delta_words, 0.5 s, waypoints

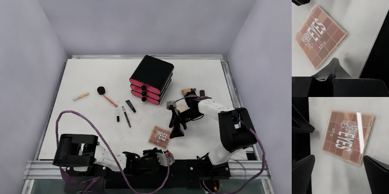R 130 899 331, -82 53 -24, 8 51 86, 82. L 54 926 231, 64 54 55, 35 44 -83, 0. Camera 965, 0 86 51, 100 0 0

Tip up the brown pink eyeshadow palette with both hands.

R left 7 down 8 away 4 tipaway 3 ccw 2 tipleft 8 open 1 L left 2 down 1 away 2 tipaway 1 ccw 1 open 1
